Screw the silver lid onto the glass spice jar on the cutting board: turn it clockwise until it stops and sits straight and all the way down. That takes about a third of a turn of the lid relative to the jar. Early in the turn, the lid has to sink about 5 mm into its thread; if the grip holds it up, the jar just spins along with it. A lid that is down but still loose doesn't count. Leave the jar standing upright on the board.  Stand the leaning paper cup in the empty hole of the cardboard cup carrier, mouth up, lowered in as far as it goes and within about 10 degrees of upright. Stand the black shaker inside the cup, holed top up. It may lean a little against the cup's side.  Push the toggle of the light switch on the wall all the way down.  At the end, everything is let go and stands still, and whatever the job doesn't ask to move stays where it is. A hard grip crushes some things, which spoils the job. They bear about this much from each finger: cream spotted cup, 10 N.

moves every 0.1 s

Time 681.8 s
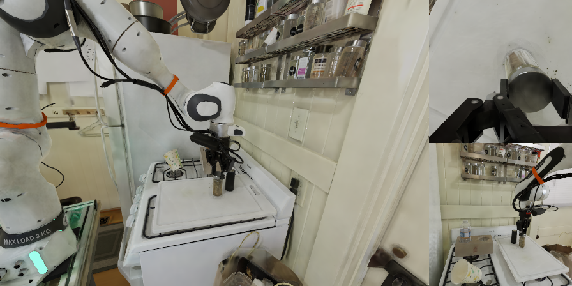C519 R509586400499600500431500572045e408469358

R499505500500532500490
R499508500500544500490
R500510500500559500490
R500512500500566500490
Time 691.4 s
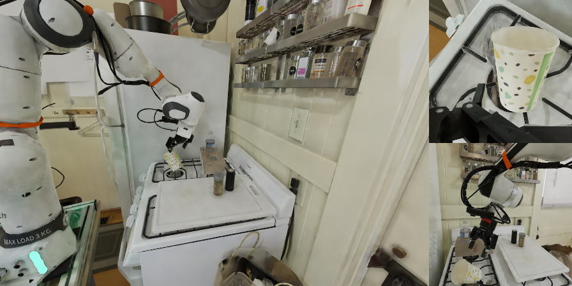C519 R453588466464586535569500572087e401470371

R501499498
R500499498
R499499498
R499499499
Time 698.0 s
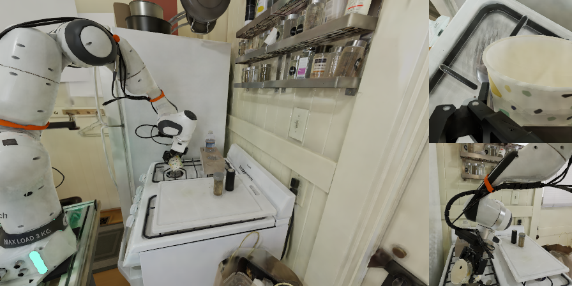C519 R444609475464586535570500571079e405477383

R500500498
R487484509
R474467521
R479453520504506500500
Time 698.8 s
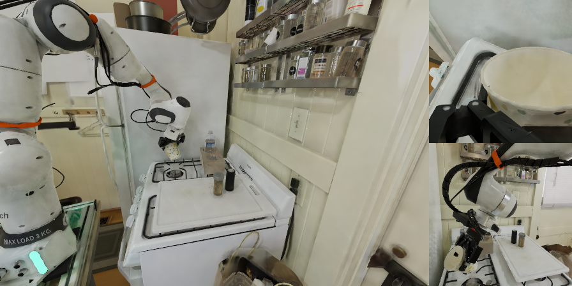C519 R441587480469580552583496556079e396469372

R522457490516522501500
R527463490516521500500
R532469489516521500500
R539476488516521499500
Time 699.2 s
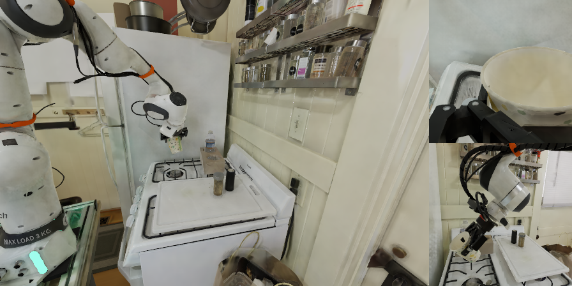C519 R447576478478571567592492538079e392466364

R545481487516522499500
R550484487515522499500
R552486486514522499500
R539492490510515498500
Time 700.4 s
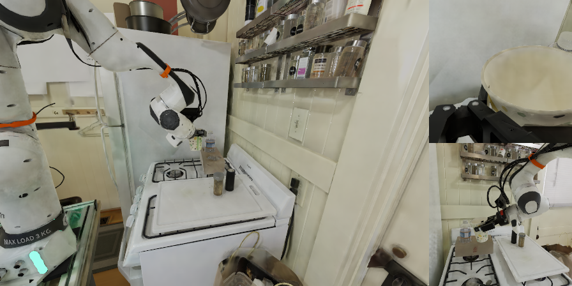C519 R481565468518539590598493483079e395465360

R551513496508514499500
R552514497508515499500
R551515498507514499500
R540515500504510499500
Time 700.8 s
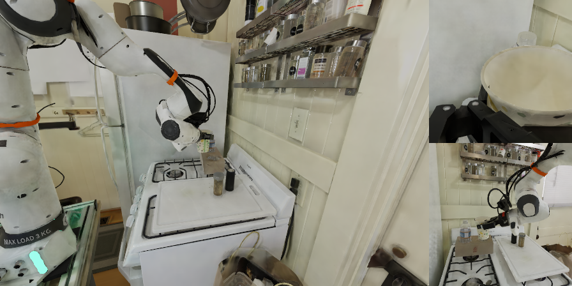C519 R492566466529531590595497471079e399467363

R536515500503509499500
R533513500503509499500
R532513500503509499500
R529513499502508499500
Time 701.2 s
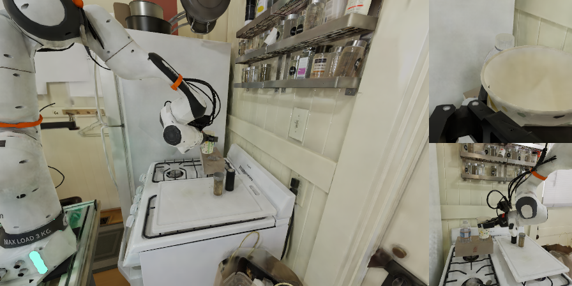C519 R498567466535527590593499464079e402468365

R527514499501507499500
R525513500501506498500
R524513500501506498500
R524513500500506498500
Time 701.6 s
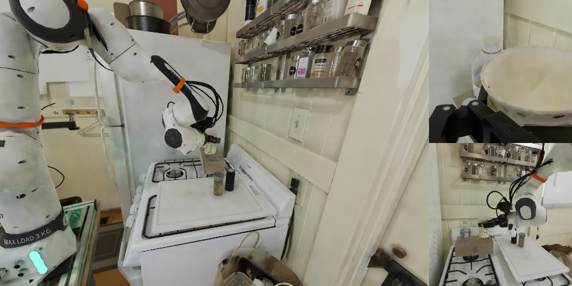C519 R501567465538525589592501461079e404469366

R523514499500506499500
R520513500500505499500
R517513500499504498500
R515513500499503498500
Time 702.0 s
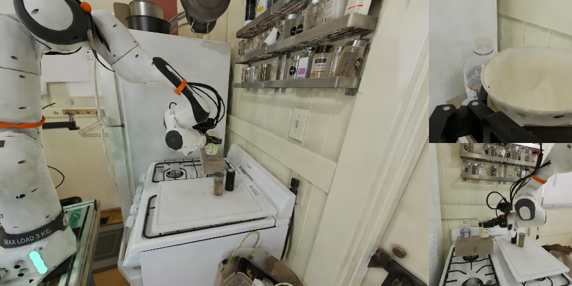C519 R503567465540523589591502459079e405470367

R514512500498503498500
R513512500498503498500
R513512500498503498500
R511512501498503499500
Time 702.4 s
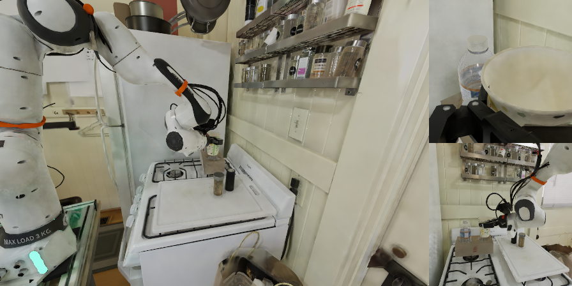C519 R505569465541523588590500457079e406470368

R507509501
R504505502
R501501501
hold
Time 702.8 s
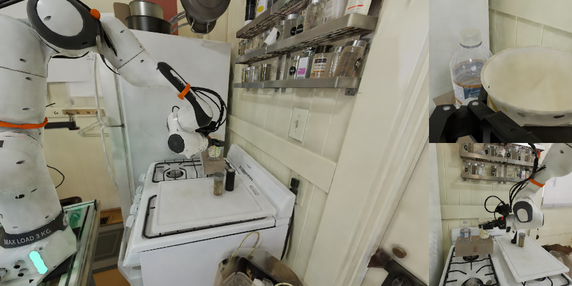C519 R507571465542524587590500457079e408472369

R499498499
R498498499
R498498499
R498498498
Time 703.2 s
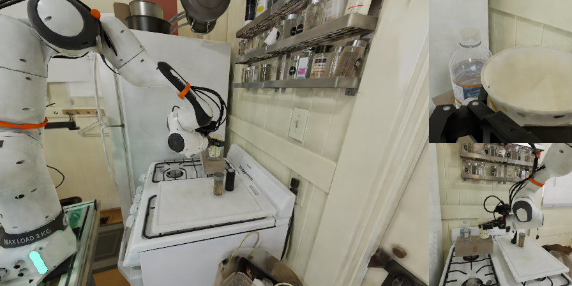C519 R507571465543524587590499456079e408472369

R498498498
R498498498
R498498498
R498498498
R498499499
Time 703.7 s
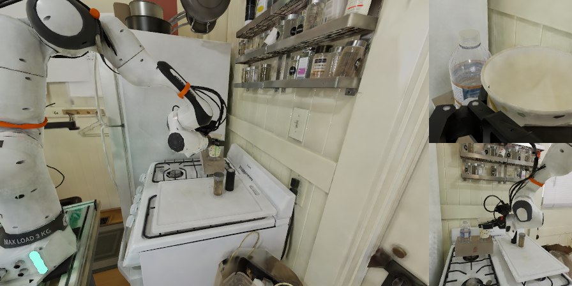C519 R507570465543524587590499456079e407472369

R498500499
R498501499
R497501499
R498501499
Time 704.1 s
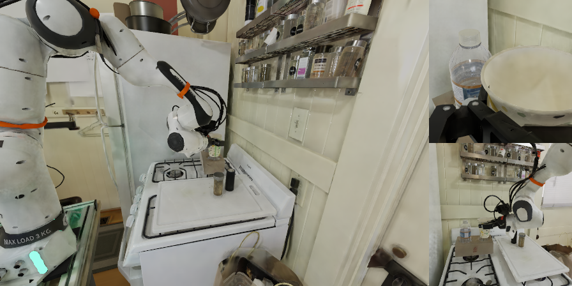C519 R507570465543524587590499456079e407471369

hold
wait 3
R497500500
R494501499
R492502499
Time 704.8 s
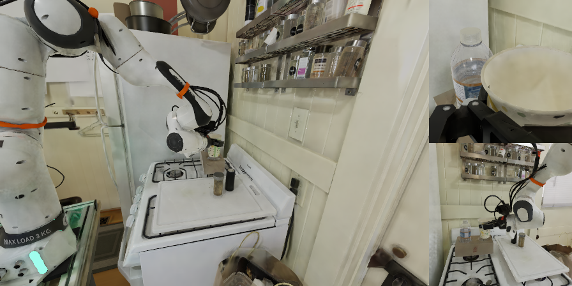C519 R506571464543525587590500456079e407471369

R491502499
R493501500
R495500501
R497499501
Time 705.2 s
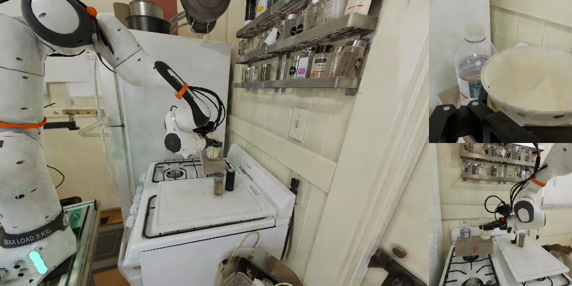C519 R505571464543525587590500456079e406471368

R498499502
R498499502
hold
hold
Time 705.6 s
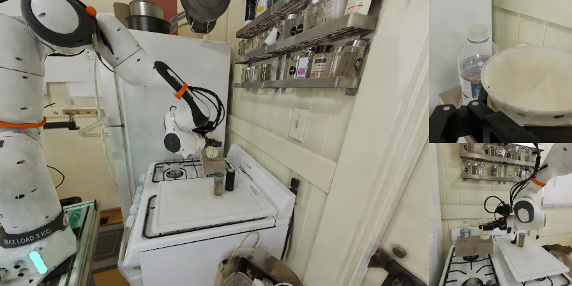C519 R504571464543525587590500456079e406471368

hold
hold
hold
hold
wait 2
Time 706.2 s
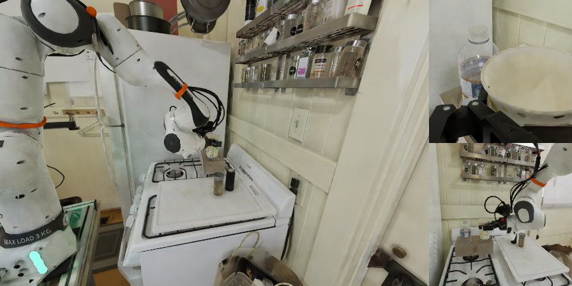C519 R504571464543524587590499456079e406471368

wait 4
R500503500
R500505500
R501509500
R502512501
R502516501
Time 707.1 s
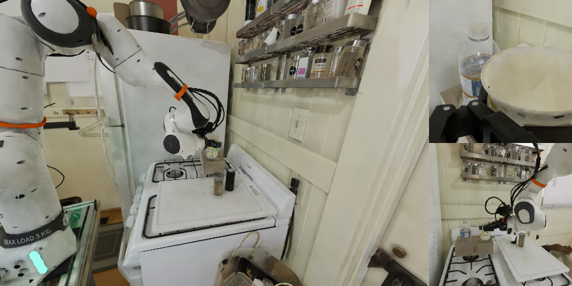C519 R504572464543524587590500456079e406471368

R503519502
R504523502
R505527503499500501500
R506530503
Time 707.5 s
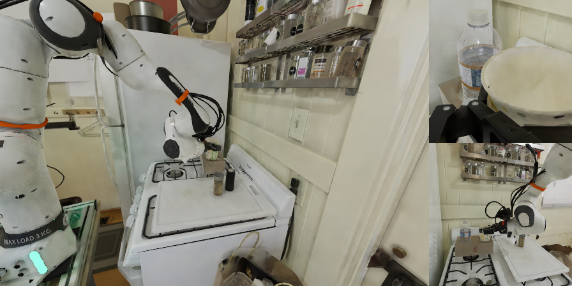C519 R504577464543524587590500456079e408472370

R507530503499500502500
R507525504
R508522504
R508519505499500501500
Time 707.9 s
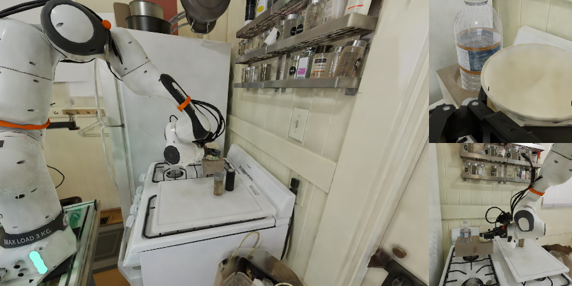C519 R503583463542525587590501456079e411474373

R509517506
R509516506499500501500
R509514506
R509514505
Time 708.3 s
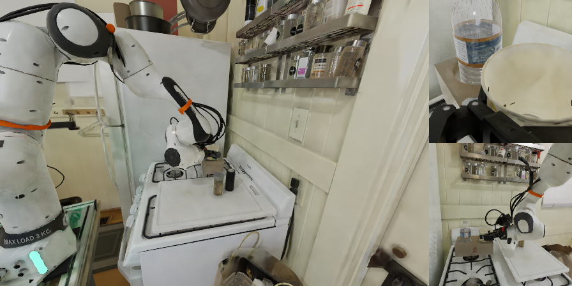C519 R504586463542526587590501456079e412475374

R509515505
R508515505
R508513505
R508510505
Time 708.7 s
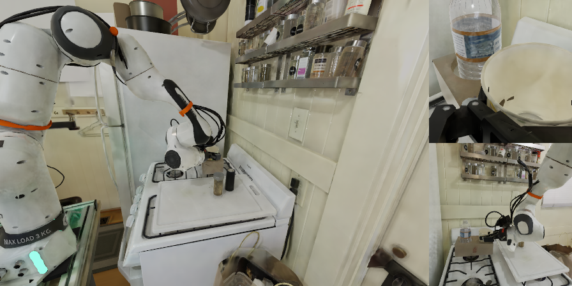C519 R504588463542526587590502456079e413476375

R508508505
R508507505
R507506505
R505505503
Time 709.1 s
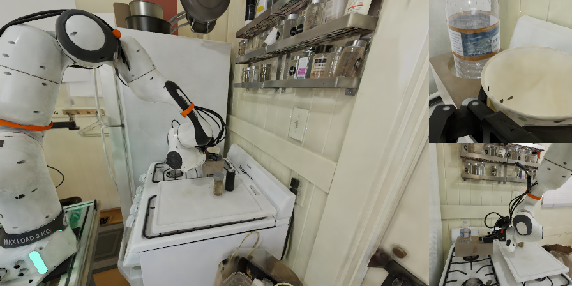C519 R505589464542526587590501456080e414477376

R503503502
R502501501
hold
hold
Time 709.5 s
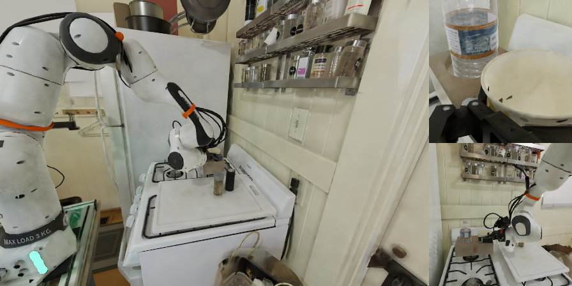C519 R506590465542526587590501456080e415478377

R499499499
R499499499
R499499499
R499499499
R499499499
R499499499
R499499499
R499499499
R499499499
R499499499
R499499499
R499499499
R499499499
R499499499
hold
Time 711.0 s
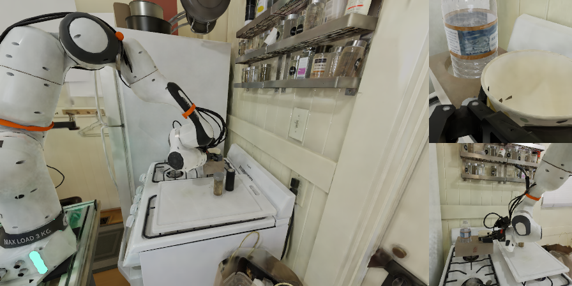C519 R506590465542526587590501456080e415478377

hold
hold
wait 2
R499500499501500501507
R499500499501500501507
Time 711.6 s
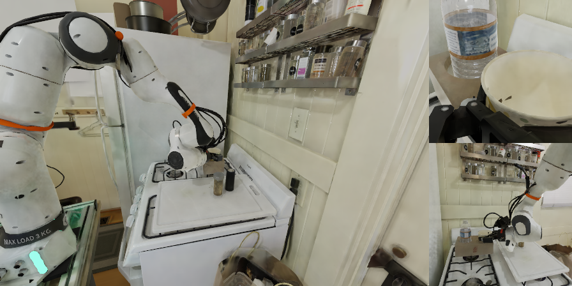C519 R506590465542526587590501456084e415478376

R499500499501500501505
hold
hold
hold
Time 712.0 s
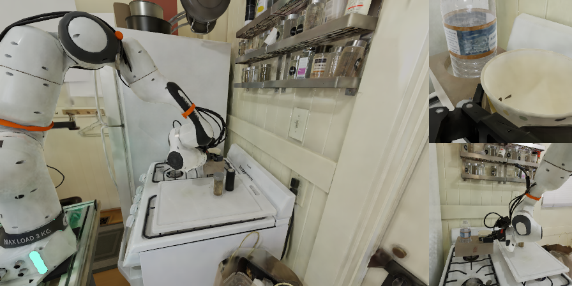C519 R506590464542526587590502456087e415478376

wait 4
R498498498
R497498495
R495497491
R494495487
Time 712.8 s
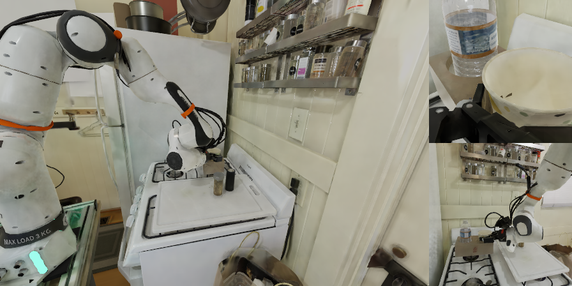C519 R505590463542526587590503456087e415477375

R490493480
R487490474
R485487466
R485484460499498498500
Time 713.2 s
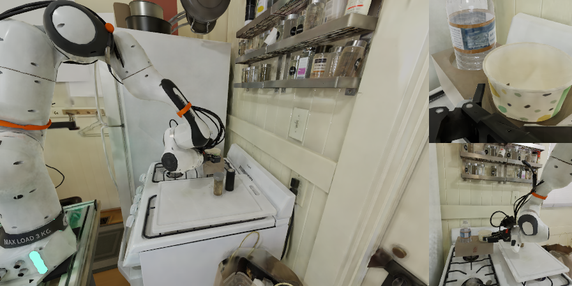C519 R502588456543526586589504455087e412474371

R491482457493498501500
R496480457488498504500
R505478457482498507500
R512475459478498509500
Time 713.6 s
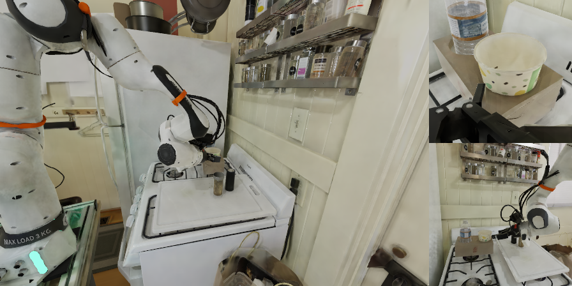C519 R501584444539538584590503457087e406469363

R511480471483499506500
R517480471483500506500
R520485469480501507500
R519491475484501505500
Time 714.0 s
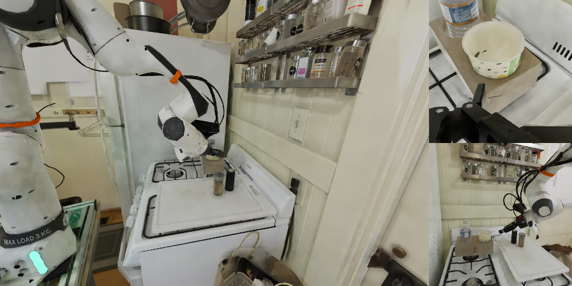C519 R503578434534555576591503458087e399466357

R523486473483501505500
R525485469481501507500
R528485463477501508500
R531482461476502508500
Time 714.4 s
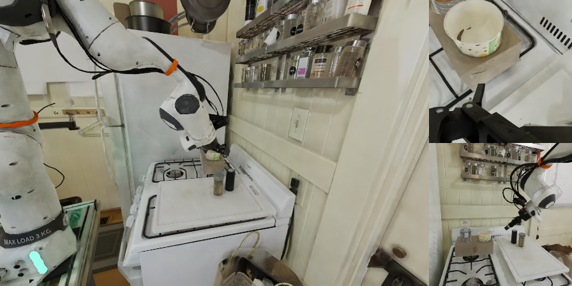C519 R508574424527572564591502458087e397465355

R532484459477502507500
R532488458479502507500
R527492465484501507500
R526499467484500508500
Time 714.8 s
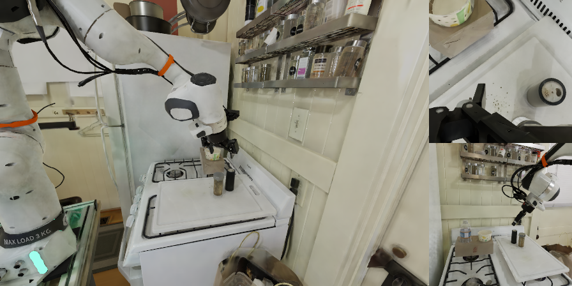C519 R514571412523585547590500457087e397465352

R527505470482500508500
R524506480485499506500
R524515492490500504500
R521520501495499502500
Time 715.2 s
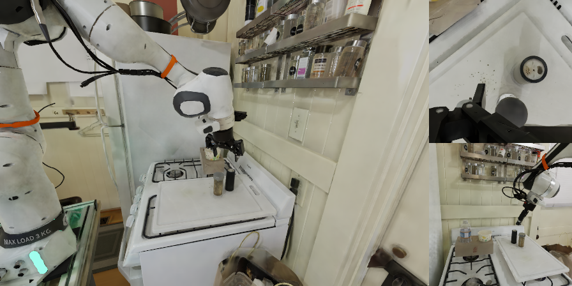C519 R517572405518591537590500456087e400466353

R520523504496499501500
R519521504497499501500
R519515505
R519511507
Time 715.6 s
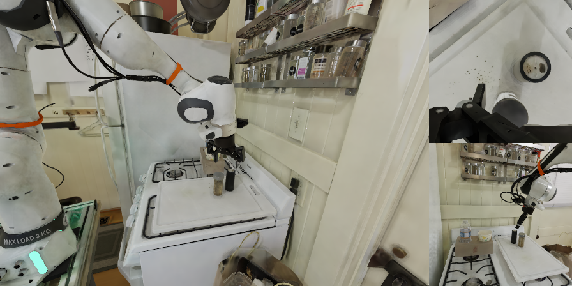C519 R518578405515593534590502456087e404467356

R518509508
R518508509
R517509509500499497500
R518509510500498497500
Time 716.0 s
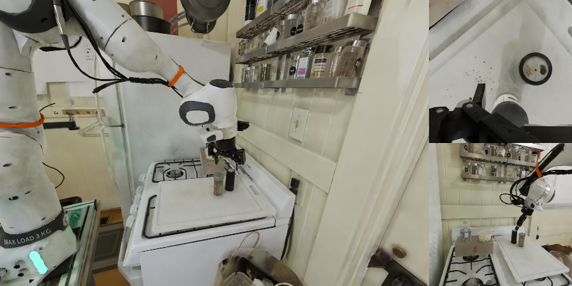C519 R518581405515593534589502455087e406468357

R517508510500498497500
R517505509500498497500
R516503507500498497500
R516501507500498497500
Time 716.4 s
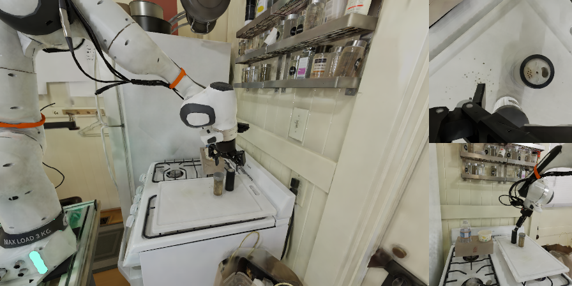C519 R519582406514593534589502455087e407469359

R516500507501498497500
R516500507501498497500
R513501505500498497500
R509502503
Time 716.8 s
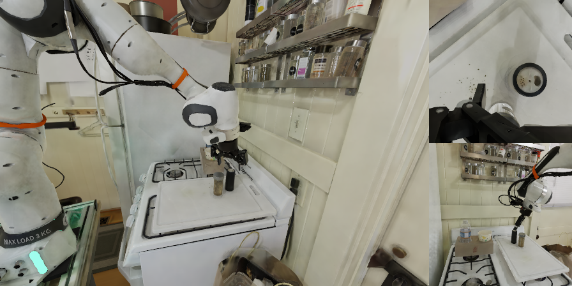C519 R522582407516593534590501456087e408469360

R505502502
R501500502
hold
R498498500
